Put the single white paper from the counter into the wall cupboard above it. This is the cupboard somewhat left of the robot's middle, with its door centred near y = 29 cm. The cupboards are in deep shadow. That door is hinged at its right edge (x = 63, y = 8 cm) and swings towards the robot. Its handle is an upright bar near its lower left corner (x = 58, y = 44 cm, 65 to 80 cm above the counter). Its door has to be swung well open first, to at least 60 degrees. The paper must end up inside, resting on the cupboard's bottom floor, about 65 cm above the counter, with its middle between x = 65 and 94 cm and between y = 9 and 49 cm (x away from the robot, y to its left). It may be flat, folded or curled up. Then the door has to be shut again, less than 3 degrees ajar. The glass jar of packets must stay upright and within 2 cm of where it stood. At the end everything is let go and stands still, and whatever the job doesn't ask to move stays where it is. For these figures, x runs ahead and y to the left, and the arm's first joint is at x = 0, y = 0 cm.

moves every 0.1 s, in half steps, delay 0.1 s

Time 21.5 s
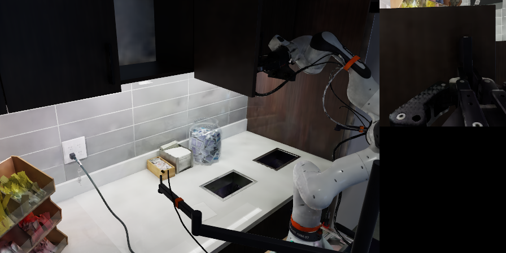C521 R557554546420524445556495417012e680608513

R523500518511494502490
R520500516511496502490
R517500513512496504490
R515500512512498504490
R515500512512498504490
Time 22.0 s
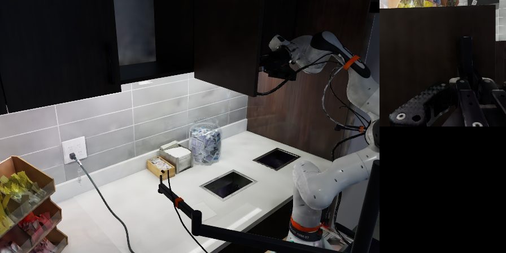C521 R558554546421524444557495418012e680608515

R515500512512498504490
R515500512512498504490
R515500512512498504490
R515500512512498504490
R515500512512498504490
R515500512512498504490
R515500512512498504490
R515500512512498504490
R515500512512498504533
R515500512512498504533
R515498512512498504532
R514484510509498506522
R516478506506500506513
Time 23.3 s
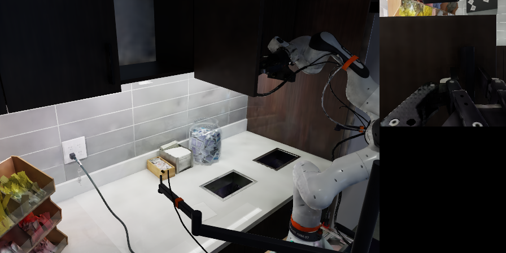C521 R558557547422527443558497419036e679607515

R512478504503502505500
R507484503
R503490501
R498496497
R497498495
